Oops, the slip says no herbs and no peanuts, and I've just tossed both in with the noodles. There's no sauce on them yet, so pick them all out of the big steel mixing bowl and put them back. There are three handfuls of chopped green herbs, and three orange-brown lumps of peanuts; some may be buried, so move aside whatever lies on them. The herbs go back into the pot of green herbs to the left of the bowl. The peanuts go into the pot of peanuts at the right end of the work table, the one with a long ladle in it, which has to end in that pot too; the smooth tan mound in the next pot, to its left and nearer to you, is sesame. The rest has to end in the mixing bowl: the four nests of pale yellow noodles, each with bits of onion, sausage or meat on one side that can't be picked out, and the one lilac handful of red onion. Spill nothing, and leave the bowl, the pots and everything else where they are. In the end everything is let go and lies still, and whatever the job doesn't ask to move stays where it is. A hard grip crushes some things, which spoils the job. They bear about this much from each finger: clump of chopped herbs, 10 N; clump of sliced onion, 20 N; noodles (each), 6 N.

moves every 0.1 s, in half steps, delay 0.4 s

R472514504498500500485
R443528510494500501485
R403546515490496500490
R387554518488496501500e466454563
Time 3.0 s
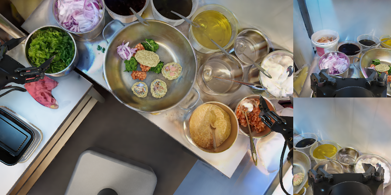C583 R606668267504560580600500495088e597605118 L443667303545557569584500445088e355607178

R375562517484494501500e457448577
R377564516482496500500
R377564516480496500500
R375562517480494500500
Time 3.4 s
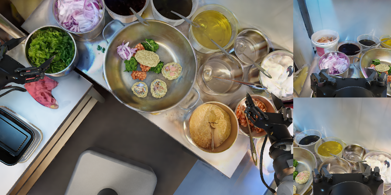C583 R590675270503564577600501495074e593601126 L443667303545557569584500445088e355607178

R377562518482494500500
R379560520482496500500
R382558521482496502500
R382556521482496502500
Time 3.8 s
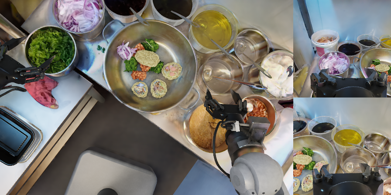C583 R565687273501574568600501498074e583593144 L443667303545557569584500445088e355607178

R384558521482496500500
R380556524484496501500e460542590
R393554525486498501500e477558583
R401554524488498503500
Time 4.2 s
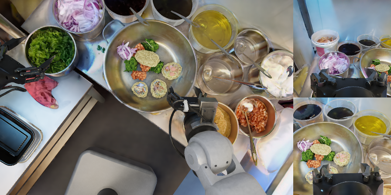C583 R543698277498581558600502500074e573592160 L443667303545557569584500445088e355607178

R430550525492498502500
R462548525e498560547
R489528515e516548525
R493512504
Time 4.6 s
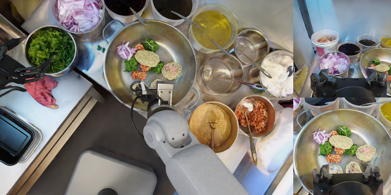C583 R518711281497588548600503502074e564600179 L443667303545557569584500445088e355607178

R501496504
R502498502
hold
hold
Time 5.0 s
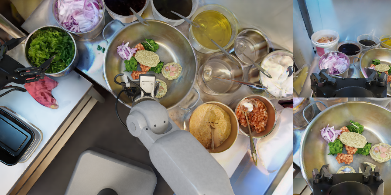C583 R513718284496589546600503502074e562607187 L443667303545557569584500445088e355607178

R502526510
R504552518
R502566520e517570531
R501560524e522580528
R499550523
R498542521
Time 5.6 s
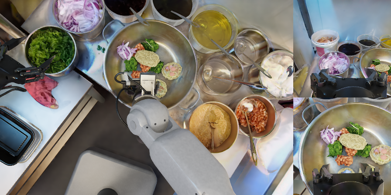C583 R513720286496588547600503502074e562610188 L443667303545557569584500445088e355607178

R496532517e509550514
R498526511e516552509
R497514505
R498504502
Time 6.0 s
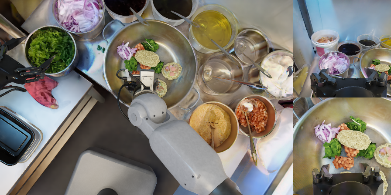C583 R513732291496588547600503502074e565623193 L443667303545557569584500445088e355607178

hold
hold
hold
R500500500498500500494
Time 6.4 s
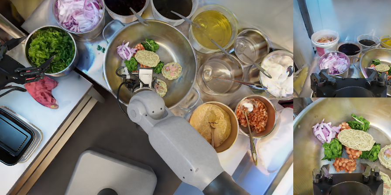C583 R513735292496589546600503502074e566629195 L443667303545557569584500445088e355607178

R500500500498500500494
R498500502500500500488
R498500498500498500488
R498500498500498500488
R498500498498500500488
R500500498498500500488
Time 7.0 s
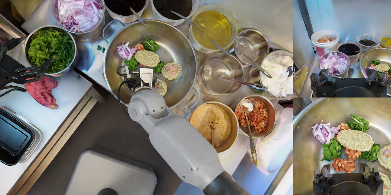C583 R513735292496589546600503502066e566629195 L443667303545557569584500445088e355607178

R500500502500500500488
R500500502500500500488
R500500500500500500488
R500500500500500500488
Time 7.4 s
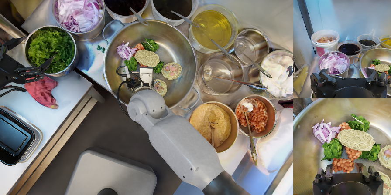C583 R513735292496589546600503502053e566629195 L443667303545557569584500445088e355607178

R500500500500500500494
R500500500500500500494
R500500500500500500494
R500500500500500500504
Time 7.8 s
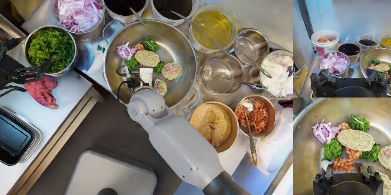C583 R513735292496589546600503502050e566629195 L443667303545557569584500445088e355607178

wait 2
R500492498
R502484498
R503468495
R505456493e523496485
R502444491e527494482
R497444488
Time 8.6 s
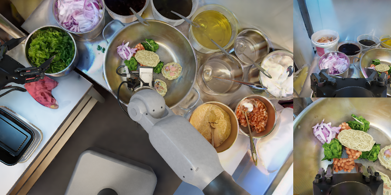C583 R513734292496589545600503503050e566628194 L443667303545557569584500445088e355607178

R498452490
R501458494
R501478496
R500490498e507504496
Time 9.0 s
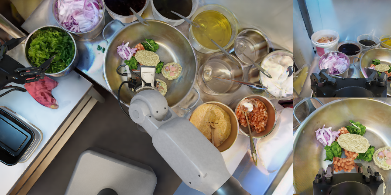C583 R513725290496589545600503502050e569626192 L443667303545557569584500445088e355607178

Re508508498
hold
hold
hold
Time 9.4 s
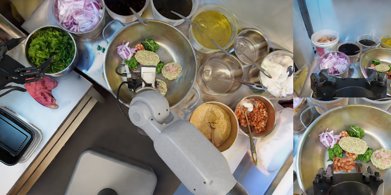C583 R513719290496589546600503502050e570623190 L443667303545557569584500445088e355607178

hold
hold
hold
hold
R501478496500504502500
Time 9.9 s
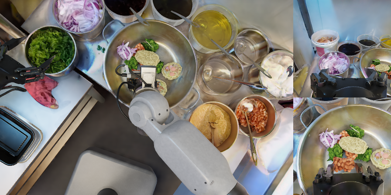C583 R513719289496589546600503502050e571624190 L443667303545557569584500445088e355607178

R500454492498506502500
R519426486504512501500
R540416479510516498500
R580438470512520497500e561488442
R605464465512524499500e577510430
R624492459505528505500
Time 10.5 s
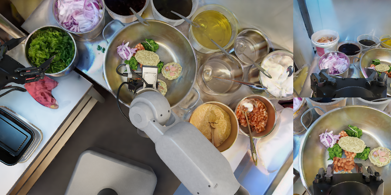C583 R515712287498589546600504497050e574621186 L443667303545557569584500445088e355607178

R620500460499528506500
R627498464497532505500
R627498464497532507500
R630498466497532507500e547528441
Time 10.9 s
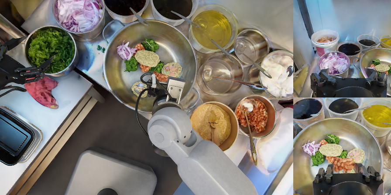C583 R533703282506585552598504482050e583619176 L443667303545557569584500445088e355607178

R632500465497534505500e542532446
R626500469499534506500
R628498468501534506500
R632500467501534504500
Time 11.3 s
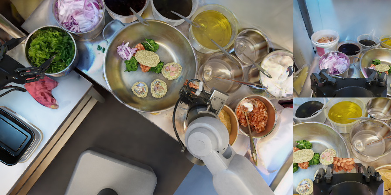C583 R563703273515587547590508458050e595622162 L443667303545557569584500445088e355607178

R634498467501534504500
R634498467501532504500e522530458
R636496466502532502500e520532461
R624514469497528503500
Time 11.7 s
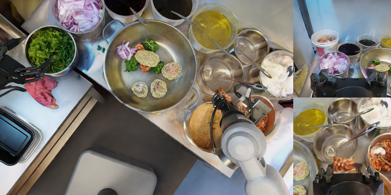C583 R585703267521588543579510440050e601627152 L443667303545557569584500445088e355607178

R614526471491526506500
R585552477489522504500
R560572485486518503500
R525576493489508504500
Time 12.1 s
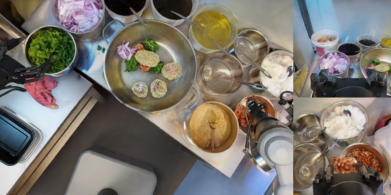C583 R615703259529588537563512423050e605632145 L443667303545557569584500445088e355607178

R514564499495504503500e503542516
R506550501e505542505
R498540500
R502518500
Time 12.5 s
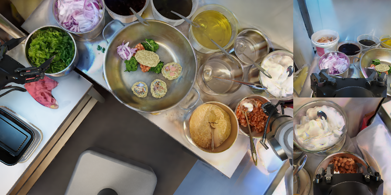C583 R627714255530592526553507416050e605635147 L443667303545557569584500445088e355607178

R500508500
R500506498
R500506498
R500506498
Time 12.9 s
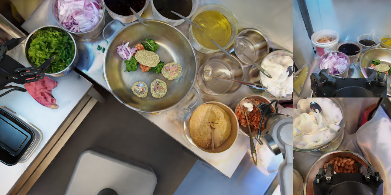C583 R628723256530592525552506415050e605641149 L443667303545557569584500445088e355607178

R500506498
R500506498
R500504498
R500504498
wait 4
R500502500500500500514 L527516502497498503485
R502500500500500500511 L555530507495498503485
R504498501500500498507 L588548508489498506489
R503490505e502516498 L605564510486496509500e604430592
R496460499e504510489 L617568511483496514500e630428599
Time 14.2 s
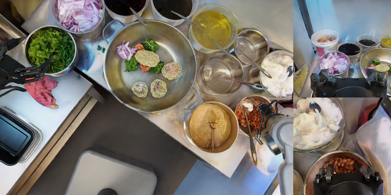C583 R628723256529592525552506415051e605641149 L443667303544557569584500446086e356606180

R486434493 L618572513481496516500
R483404496509500496500 L620568515483494514500
R481390498514498491500 L620568515481492514500
R485398497514498491500 L620566517481494514500
